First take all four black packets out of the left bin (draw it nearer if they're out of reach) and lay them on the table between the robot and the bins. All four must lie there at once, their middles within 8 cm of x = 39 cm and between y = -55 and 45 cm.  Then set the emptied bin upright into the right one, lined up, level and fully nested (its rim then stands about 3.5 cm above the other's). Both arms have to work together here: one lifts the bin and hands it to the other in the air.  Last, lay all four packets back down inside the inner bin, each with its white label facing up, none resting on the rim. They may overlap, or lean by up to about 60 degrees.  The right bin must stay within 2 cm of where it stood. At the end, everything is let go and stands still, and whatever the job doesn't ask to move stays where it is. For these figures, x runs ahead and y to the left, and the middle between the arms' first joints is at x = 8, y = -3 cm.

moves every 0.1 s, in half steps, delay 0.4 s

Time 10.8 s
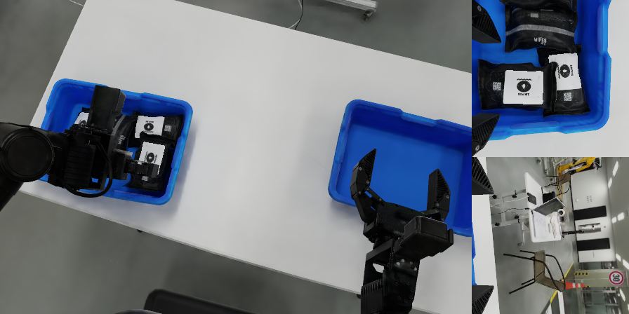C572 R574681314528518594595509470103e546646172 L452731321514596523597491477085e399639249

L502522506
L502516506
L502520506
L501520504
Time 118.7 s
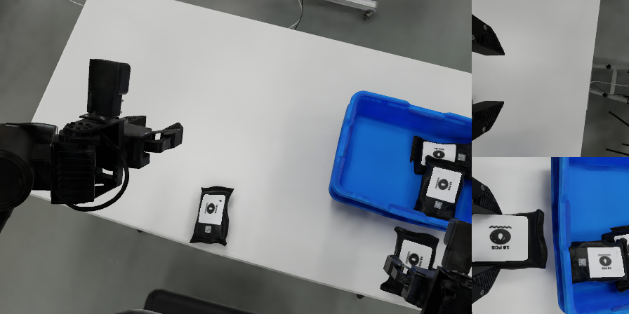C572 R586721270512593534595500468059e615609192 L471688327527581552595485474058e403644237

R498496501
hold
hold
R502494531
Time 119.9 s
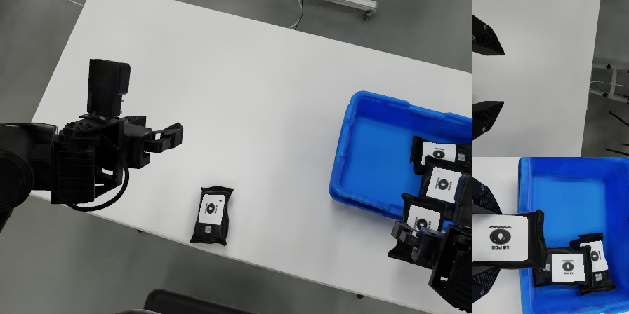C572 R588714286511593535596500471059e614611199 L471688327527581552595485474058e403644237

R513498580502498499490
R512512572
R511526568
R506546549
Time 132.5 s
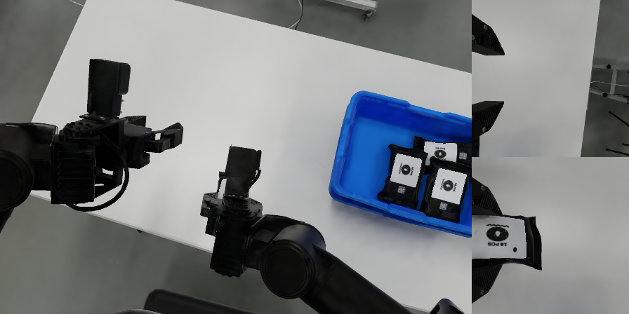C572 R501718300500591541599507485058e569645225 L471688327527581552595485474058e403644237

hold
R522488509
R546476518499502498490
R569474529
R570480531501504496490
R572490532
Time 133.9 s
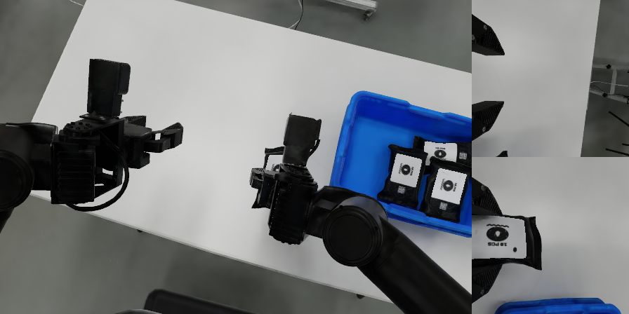C572 R525713311502591541598506482058e583638227 L471688327527581552595485474058e403644237

R572500530e516488503
R575502527499504496490
R577500529499504496490
R572498532499504498490
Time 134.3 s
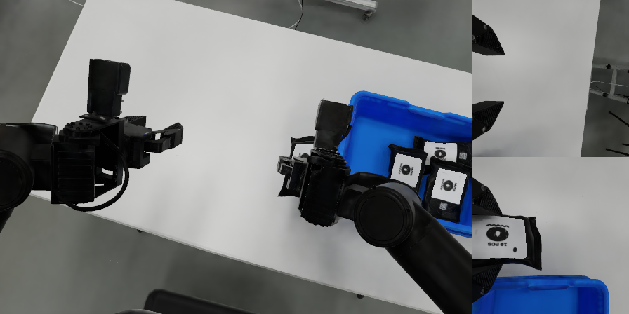C572 R538713317504591540598504480058e587635228 L471688327527581552595485474058e403644237

R574498532499506496490
R574498530501506496490
R574498530
R575502527499504496490
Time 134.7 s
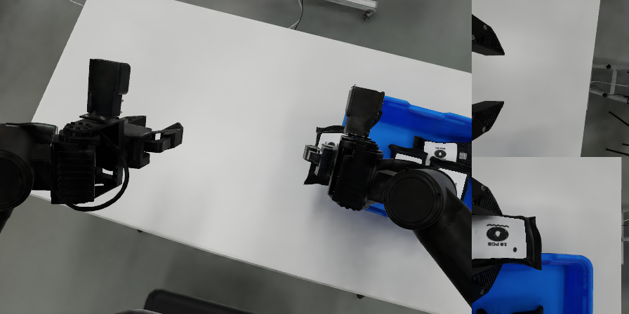C572 R551713322506591540598503478058e590632230 L471688327527581552595485474058e403644237

R575504529499504496490
R569516529499504496490
R565530524499504496490
R543550515
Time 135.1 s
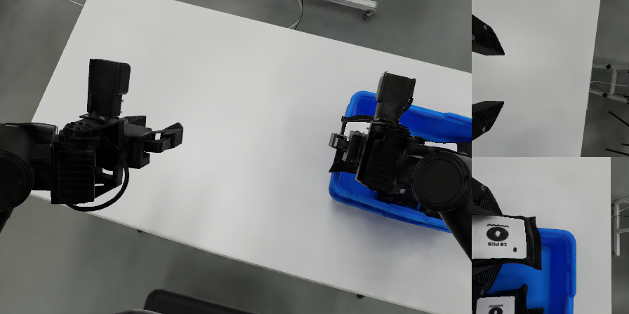C572 R564713328508591540597502476058e593628232 L471688327527581552595485474058e403644237

R528562507
R513566500
R507558496
R503546497
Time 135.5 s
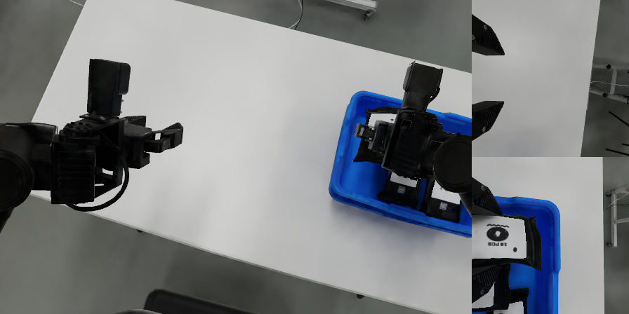C572 R576717334510591540596501474058e592626237 L471688327527581552595485474058e403644237

R503526497
R503522497e484510501
R504522499e482512502
R498526494
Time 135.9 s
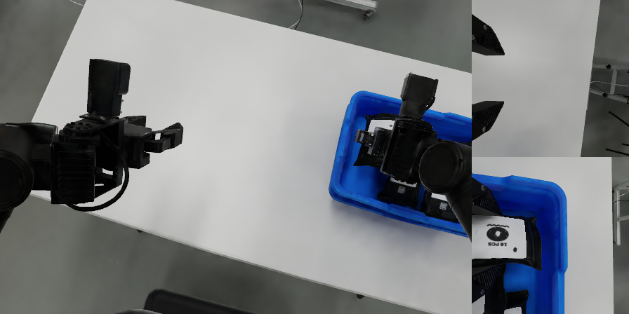C572 R578729335510591540596501474058e588628240 L471688327527581552595485474058e403644237

R502524493
R502520495
R502520495
R502518495
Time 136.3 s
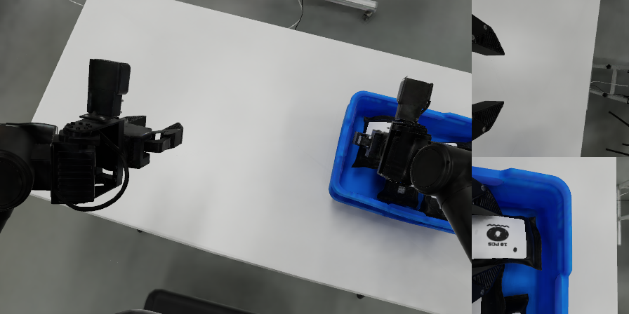C572 R578733335511591540596500474058e584629241 L471688327527581552595485474058e403644237

R505516496
R506510498499502498514
R503506497499502498514
R503504497499500498512
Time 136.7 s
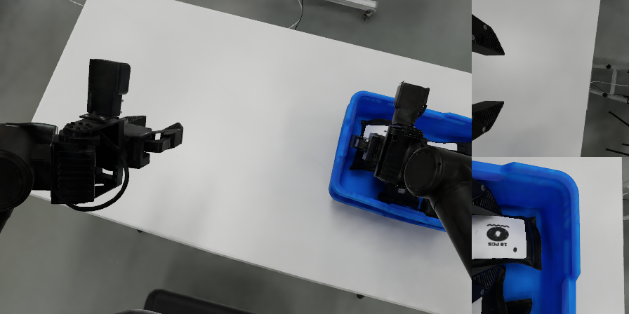C572 R578737335510591540596501473058e582630242 L471688327527581552595485474058e403644237

R504504494499500498505
R501504496
R501504496
R501504496
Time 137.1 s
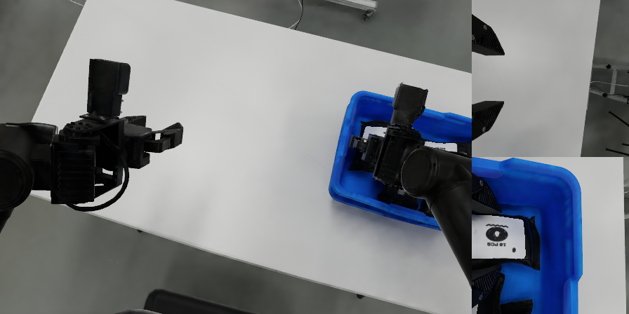C572 R578738335511591540596500473068e581630243 L471688327527581552595485474058e403644237

R501504496
R499502496
R497456492
R497410491
R505384490
R509384482
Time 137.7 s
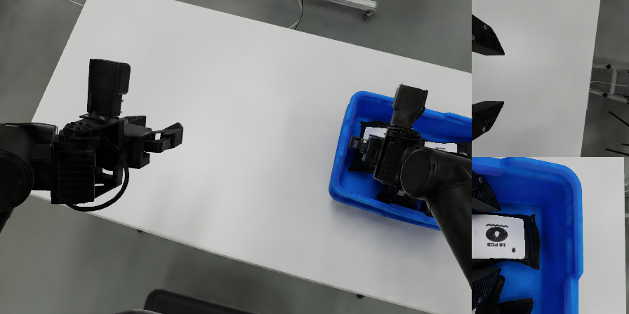C572 R579738335512591540596499473071e582630242 L471688327527581552595485474058e403644237

R517400456508498499500
R523412437512498498500
R528442427508500497532
R521458438506500498532e537486424
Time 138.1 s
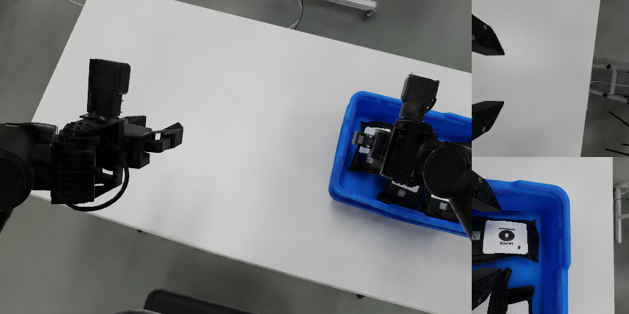C572 R578722331512592538596499473071e591628234 L471688327527581552595485474058e403644237

R520462442506500498525e531484430
R520462442508500497510
R522464442507500496500
R520466440505500496500
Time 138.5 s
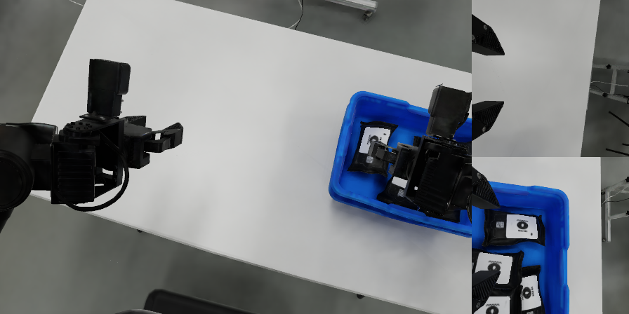C572 R581706320512589544596500473085e603624219 L471688327527581552595485474058e403644237

R520464440506500498500
R522462442506500498500
R520464440505500496500
R520464440505498496500
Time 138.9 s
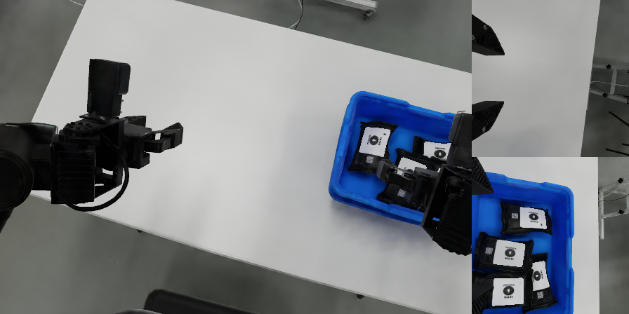C572 R584699308513587548596500473103e610618206 L471688327527581552595485474058e403644237

R510480463
R507494485
hold
R501494504
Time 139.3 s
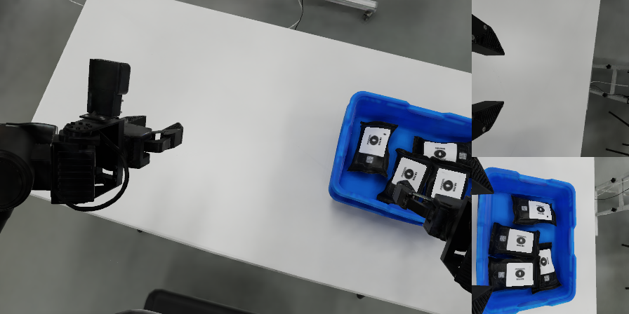C572 R588692297514584552596500473103e616608196 L471688327527581552595485474058e403644237

R501494504
R501494504
R503496503
hold
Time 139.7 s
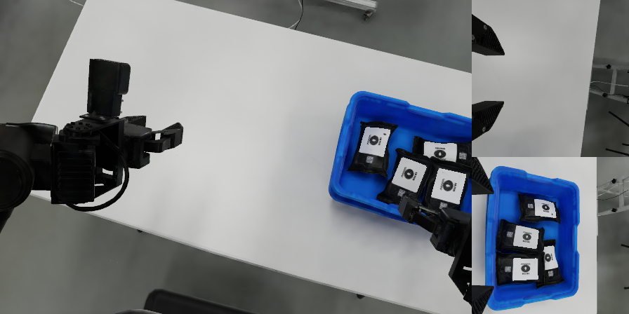C572 R589690294514584552597500474103e618602193 L471688327527581552595485474058e403644237

hold
hold
hold
hold
hold
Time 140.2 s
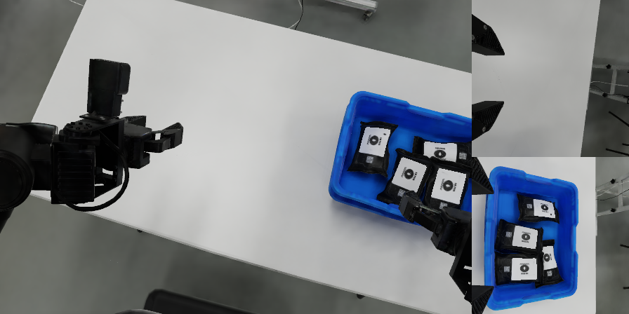C572 R589690294514584552597500474103e618602193 L471688327527581552595485474058e403644237

hold
hold
hold
hold
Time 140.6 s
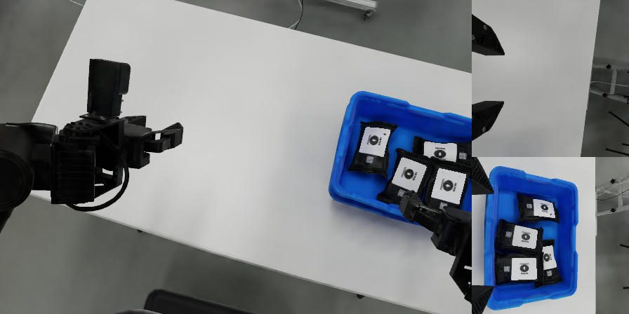C572 R589690294514584552597500474103e618602193 L471688327527581552595485474058e403644237

hold
hold
hold
hold
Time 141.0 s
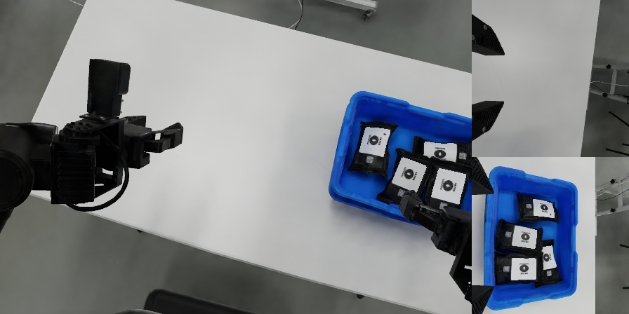C572 R589690294514584552597500474103e618602193 L471688327527581552595485474058e403644237

done
